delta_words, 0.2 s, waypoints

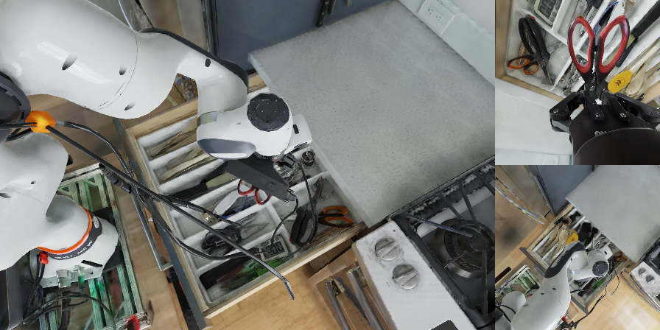R 67 760 399, 8 97 25, -87 -5 48, 24. Camera 783, 1 89 45, 100 -1 0

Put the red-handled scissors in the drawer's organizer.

R left 18 down 6 near 49 tipnear 1 ccw 3 tipright 2 close 24
